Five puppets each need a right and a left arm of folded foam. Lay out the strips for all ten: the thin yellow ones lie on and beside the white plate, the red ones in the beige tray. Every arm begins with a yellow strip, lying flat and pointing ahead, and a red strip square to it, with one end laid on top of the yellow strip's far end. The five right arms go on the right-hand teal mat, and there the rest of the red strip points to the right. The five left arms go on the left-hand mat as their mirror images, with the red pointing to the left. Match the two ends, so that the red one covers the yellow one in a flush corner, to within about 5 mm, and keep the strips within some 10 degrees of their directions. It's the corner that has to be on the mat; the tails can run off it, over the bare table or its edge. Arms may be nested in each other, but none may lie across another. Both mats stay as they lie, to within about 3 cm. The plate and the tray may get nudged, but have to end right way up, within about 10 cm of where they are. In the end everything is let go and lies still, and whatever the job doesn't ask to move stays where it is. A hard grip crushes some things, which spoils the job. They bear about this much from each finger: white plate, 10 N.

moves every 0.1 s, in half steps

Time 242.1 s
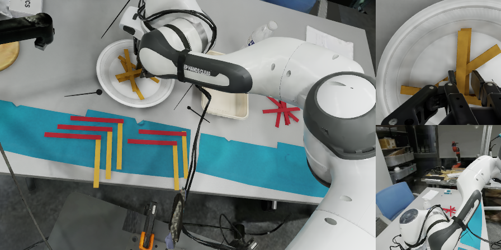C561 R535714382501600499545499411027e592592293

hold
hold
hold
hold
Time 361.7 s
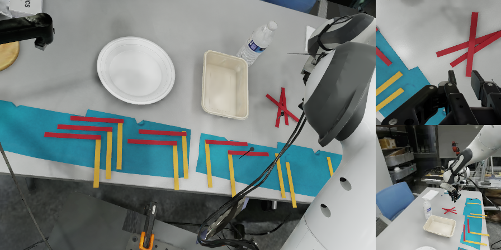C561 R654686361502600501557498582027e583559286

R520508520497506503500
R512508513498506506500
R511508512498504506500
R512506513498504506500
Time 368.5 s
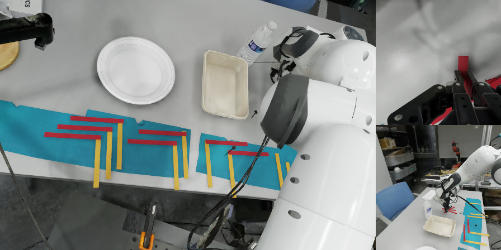C561 R649714378500600501559499580011e587588295

R498402429497470500490
R492420403497464500490
R488446383496462502490
R486468373496460502490
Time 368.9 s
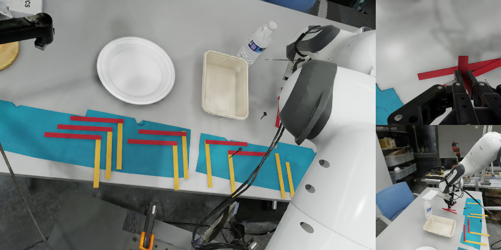C561 R652704368501600501543499590011e586575292

R484478372496460502490
R480478377497460500490
R479476381499460502490
R478472385499460502490
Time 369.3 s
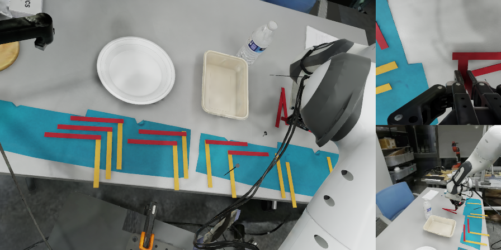C561 R654705352501600500525500597011e588566287

R478474388500458503490
R480476389500458503490
R479490397500460503490
R480500408500464503490
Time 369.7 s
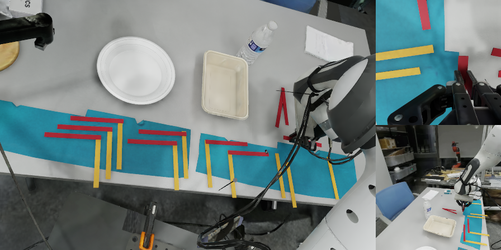C561 R654706338500600500506500600011e591560282

R480502429502470501490
R480508450500478500490
R479510469500486500490
R482510481500490500490
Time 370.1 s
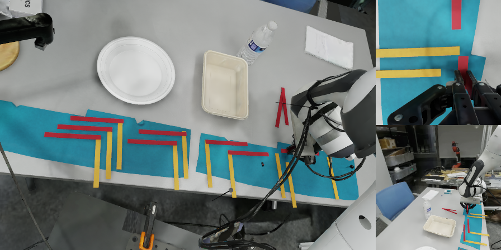C561 R653710331500600500497500600011e593559280

R485512487500494500490
R491512489
R494510489
R494510492
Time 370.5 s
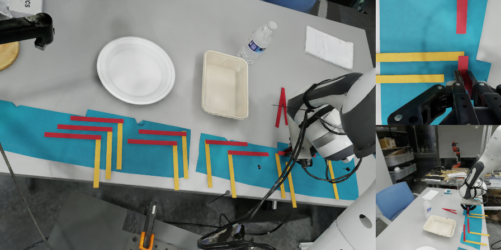C561 R652712330500600499496501600011e594560281

R494512495
R494512498
R496512499
R497506500
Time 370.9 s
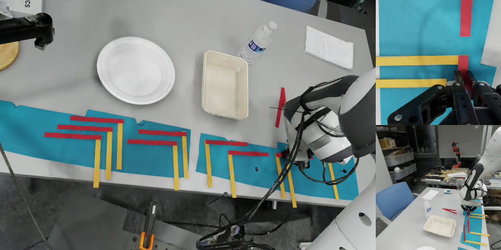C561 R652715329500600499495501600011e594561281

hold
hold
R499496502
R499496502
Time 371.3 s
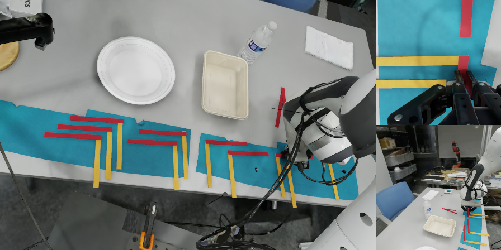C561 R652715329500600500495500600011e595562281

R499496502
R500496500
R498496499
R498496499
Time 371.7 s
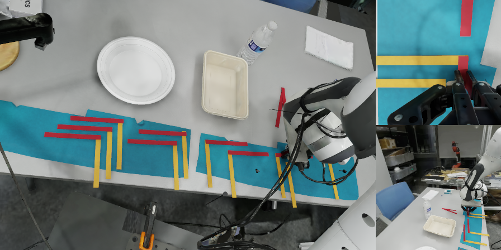C561 R652715329500600500494500600011e595562281

R498496499
R498496499
R498496499
R498496499
R498496499500500500514
R497496497500500500510
R497496497500500500510
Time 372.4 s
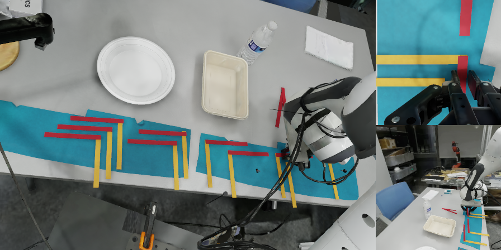C561 R652715329500600500494500600021e595561280

R497498497
R497478497
R497458497
R497434497500486500500
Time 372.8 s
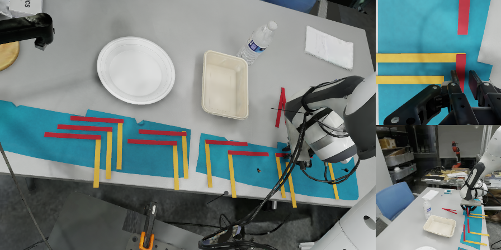C561 R652712330501600501493499600021e595559279

R495418496499472502500
R494412498497458503506
R494412498496450505506
R496420507496446505505
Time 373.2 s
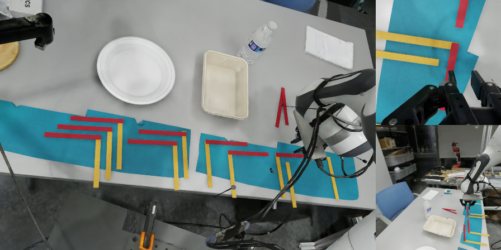C561 R653700332502600501475499597027e593552275

R497426516496444505500
R499440531496442505500
R503448542496442505500
R508462555496442505500
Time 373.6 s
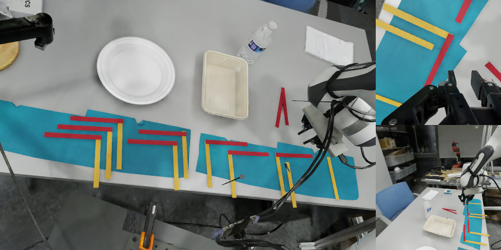C561 R653690336502600501449500586027e592547271

R513474564496442505500
R516486570496442505500
R519498575496442505500
R524510579496442505500
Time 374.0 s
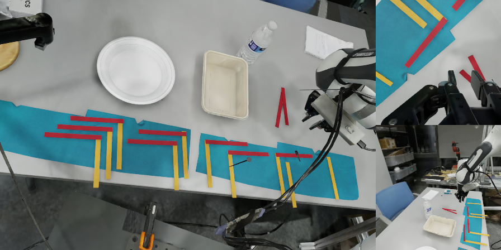C561 R654684346502600502428500569027e593549272

R527520582496442505500
R528524583496442505500
R527526585495442503500
R526526586495442503500
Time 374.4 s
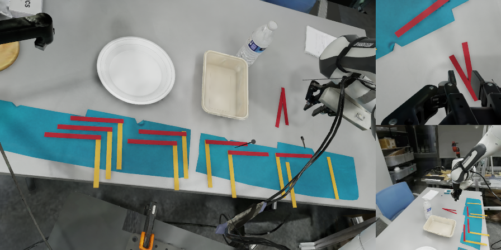C561 R657684355501600501413501549027e596554274

R524524588496442505500
R523524586496442505500
R524524579497446503500
R520524565497458503500
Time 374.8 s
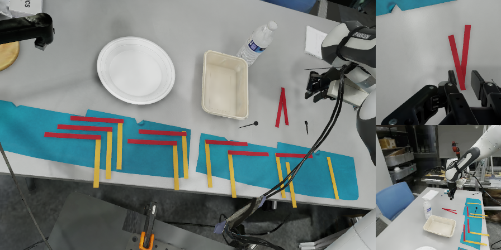C561 R660684367502600501402501522027e599563279

R517524557497464503500
R513524549496470505500
R510522543496474505500
R507522538496478505500
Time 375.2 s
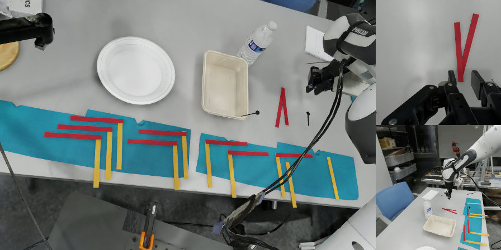C561 R662684373501600501400501509027e601569281

R505522534497480503500
R502522525497484503500
R500522524497488503500
R500522524496490505500
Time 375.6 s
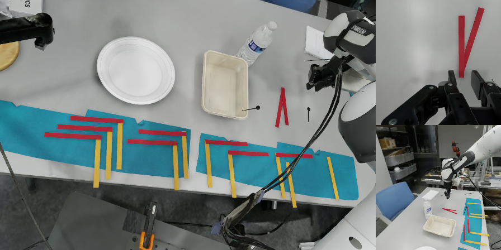C561 R663685376502600501400502504027e602572282

R499520526496490505500
R499520523496490505500
R495522517497492503500
R494522513497492503500
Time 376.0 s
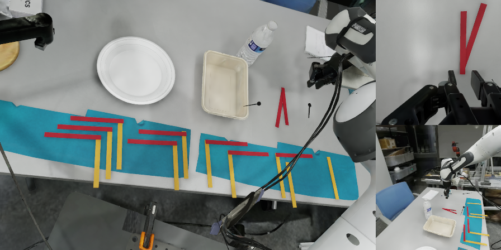C561 R664685378501600501400501503027e602575283

R492522509497494503500
R491520508497494503500
R491518508497494503500
R492516509497494503500
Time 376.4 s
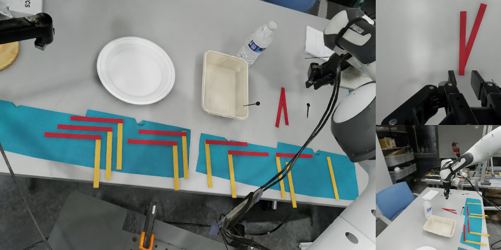C561 R663686378500600500400500501027e602576283

R495510509
R496504507
R499500504
hold
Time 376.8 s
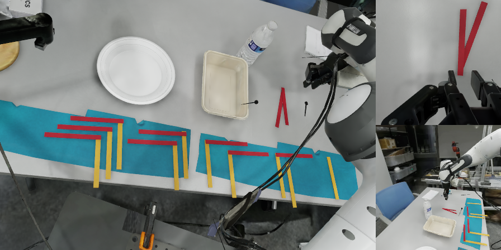C561 R663688379500600500400500499027e602579284

hold
hold
hold
hold
hold
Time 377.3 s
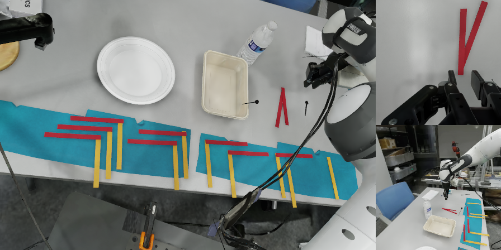C561 R663687379500600500400500500027e602579284

hold
hold
R496498499
R493512483500500500495
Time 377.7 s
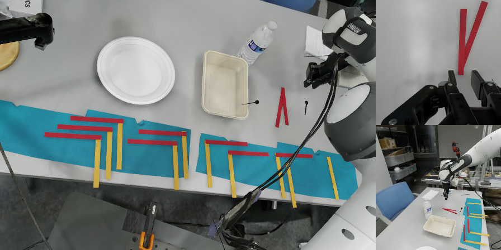C561 R663688379500600500400500500027e602579284

R489526470500500500494
R487542451500500500495
R485552441
R484556436
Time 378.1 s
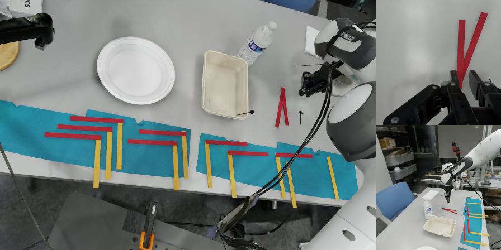C561 R662695373499600498400499500022e603578284

R483558435
R485558439
R484554449
R486540461
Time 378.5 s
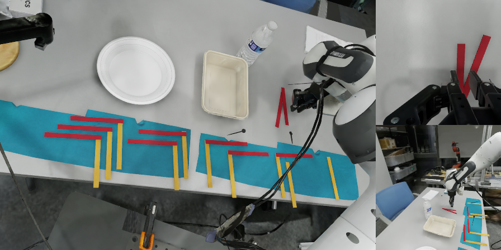C561 R660706365499600497400499500022e604577282

R490532478
R494528489
R497526497505498497500
R499526502505498497500
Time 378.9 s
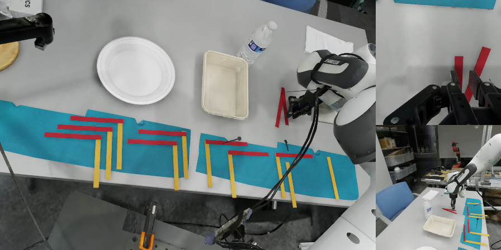C561 R659710362499600497400499500022e604577282

R500528503505498497500
R500524506505498497500
R502522507505498497500
R503522508505498497500
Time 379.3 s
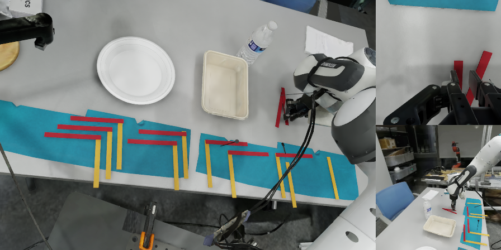C561 R658713361499600497400499500022e604578283

R505518510505498497500
R506516511505498497500
R505514512505498497500
R507512514505498497500
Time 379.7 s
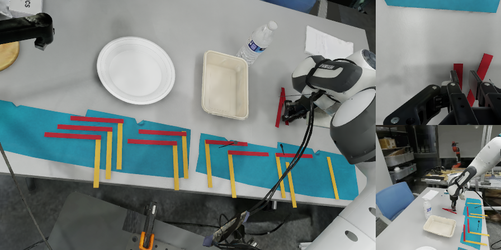C561 R658714360499600497400499500022e604579283

R507512514505498497500
R508512515505500497500
R508512515505500497500
R508512515508500497500
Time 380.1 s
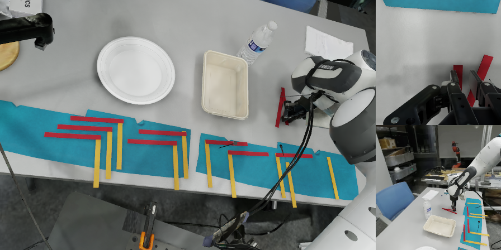C561 R658715360498600497400498500022e604579283

R508510518508500497500
R507508517505500497500
R507508514505500497500
R507506514505500497500
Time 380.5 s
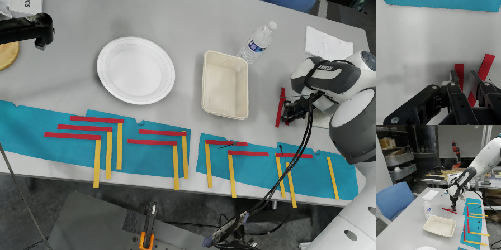C561 R658715361499600498400499500022e605580283

R505506512
R505506510
R502504507
R500502506
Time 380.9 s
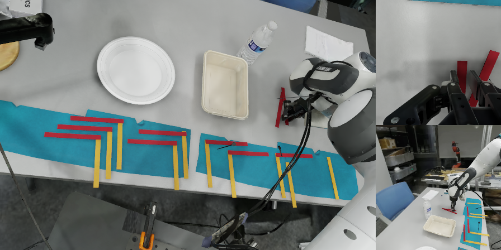C561 R659716362500600499400500500022e605580283

hold
hold
hold
hold
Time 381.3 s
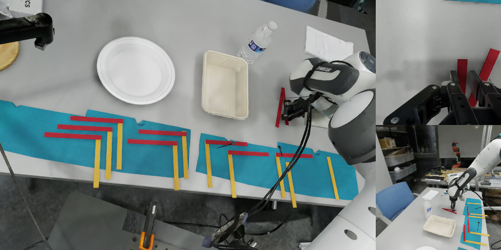C561 R659716362500600500400500500022e605581283

hold
hold
R501500498500500500479
R501502498500500500479
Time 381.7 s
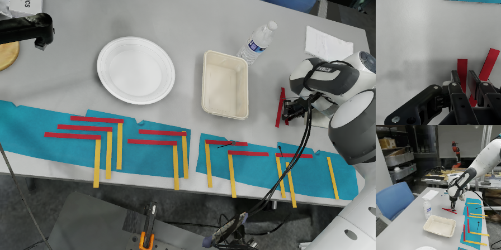C561 R659716362500600500400500500015e605581283

R501502498500500500482
R501502498500500500489
R501502498500500500489
R501502498500500500489
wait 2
R501480498
R501460498
R500440494500510500490
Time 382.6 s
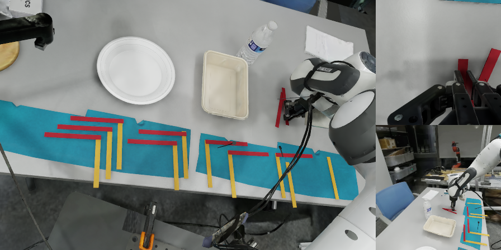C561 R660715363500600500400500501011e605580283

R498420490499520502490
R493416478499534502490
R486422458497544503490
R480434440496550505490
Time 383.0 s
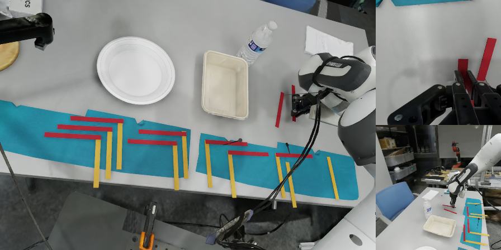C561 R662708362502600502401501517011e605575281

R478446431496552505490
R478456428496554505490
R478462431497556503490
R480468432499556502490
